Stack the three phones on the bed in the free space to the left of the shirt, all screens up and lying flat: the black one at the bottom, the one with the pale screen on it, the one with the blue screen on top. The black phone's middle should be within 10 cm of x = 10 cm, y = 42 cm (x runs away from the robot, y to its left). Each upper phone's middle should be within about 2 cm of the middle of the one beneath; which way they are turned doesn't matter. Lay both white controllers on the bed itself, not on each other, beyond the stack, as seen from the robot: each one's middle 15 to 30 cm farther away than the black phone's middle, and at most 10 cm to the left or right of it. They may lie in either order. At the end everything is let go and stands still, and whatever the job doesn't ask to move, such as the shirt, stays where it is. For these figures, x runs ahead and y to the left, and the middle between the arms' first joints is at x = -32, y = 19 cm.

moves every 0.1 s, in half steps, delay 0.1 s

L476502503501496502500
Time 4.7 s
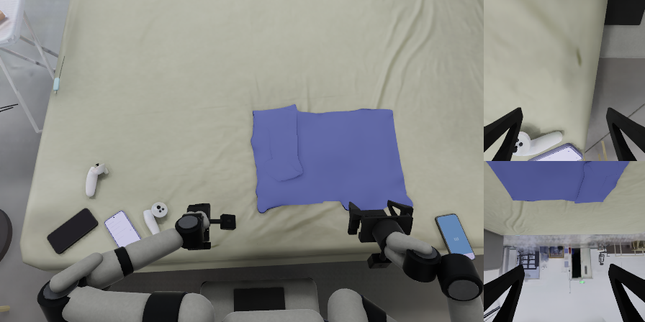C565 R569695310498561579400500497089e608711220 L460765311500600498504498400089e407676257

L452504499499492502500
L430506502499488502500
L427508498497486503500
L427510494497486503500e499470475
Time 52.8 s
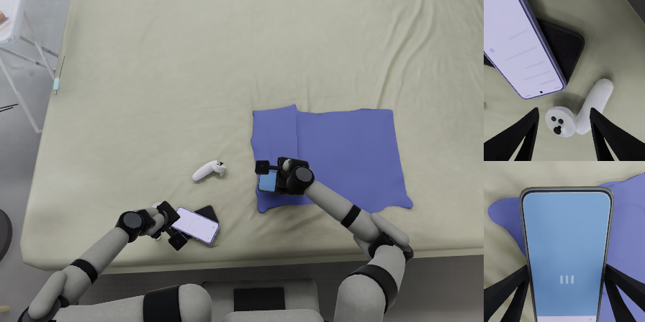C565 R525775355483598502514501599077e584714285 L428774321499599516426510434054e403671247

L471498502508516500500
L466500499506514500500
L473500500504512501500
L483500499504510499500
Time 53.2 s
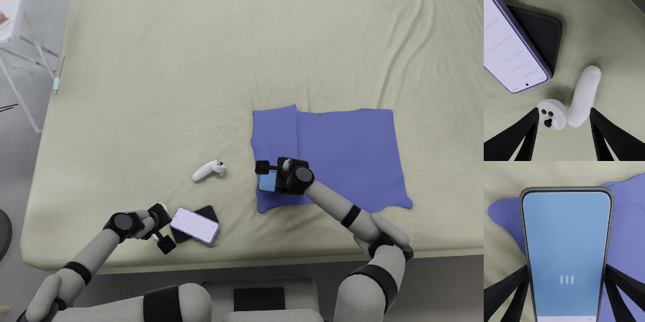C565 R525775355483598502514501599077e584714285 L422774320500598519420512441054e403670245

L491498498504506499500
L489500499504504501500
L490502501502506501500
L491504498502506499500
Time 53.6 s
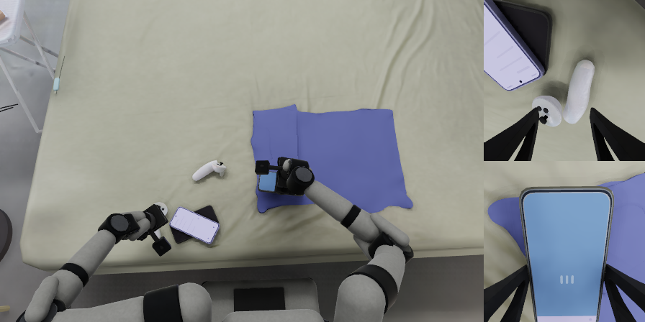C565 R525775355483598502514501599077e584714285 L420774320501598521418513444054e403669245

L492504500504508499500
L492504500504508499500
L489502499
L494500500
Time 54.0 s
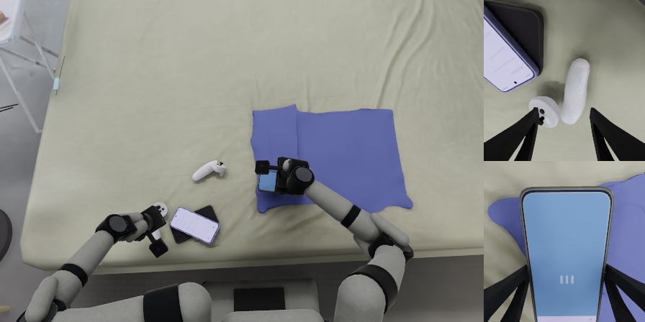C565 R525775355483598502514501599077e584714285 L418775320502598522416514447054e403669245

hold
hold
hold
hold
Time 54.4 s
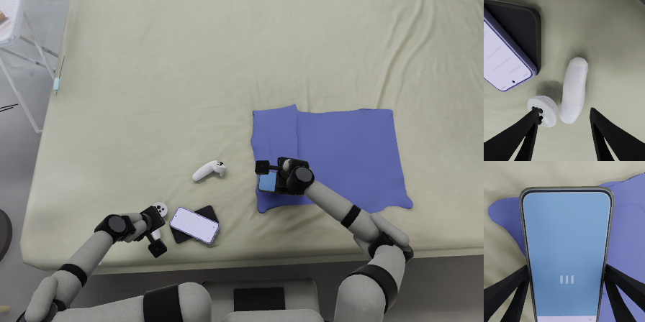C565 R525775355483598502514501599077e584714285 L418775320502597522416514448054e403669245

hold
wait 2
L494510500500502500500
L485520498
L489536497500502500500
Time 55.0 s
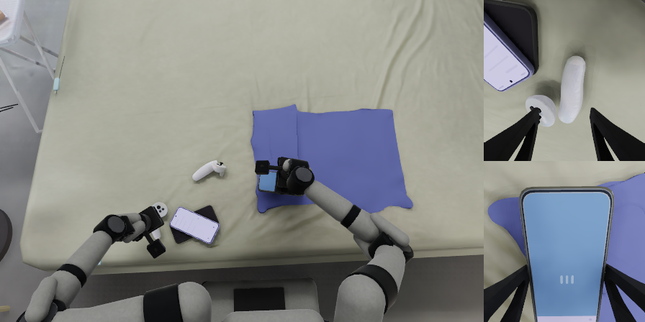C565 R525775355483598502514501599077e584714285 L416776320502597523415513449054e403670245

L504546499
L513544502
L510536505
L506524505
